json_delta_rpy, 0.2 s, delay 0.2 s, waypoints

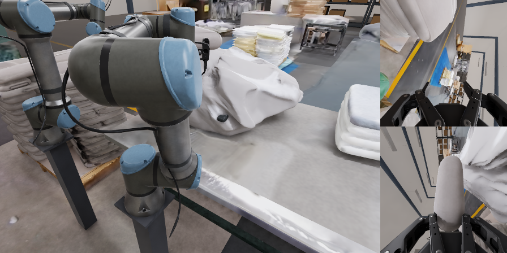R 483 -206 477, 85 53 1, 1 0 -100, 50. L 620 443 382, 82 44 -36, 23 32 92, 87. Camera -343 -806 685, 68 49 -54, 58 -82 -1

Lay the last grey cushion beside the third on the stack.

{"right": {"position": {"x": 0.2, "y": 1.0, "z": 0.1}, "rotation": {"roll": 0.1, "pitch": 0.1, "yaw": 0.4}, "grip": 0.11}, "left": {"position": {"x": -48.6, "y": -127.4, "z": 70.5}, "rotation": {"roll": 3.6, "pitch": -7.9, "yaw": -18.5}, "grip": 1.00}}
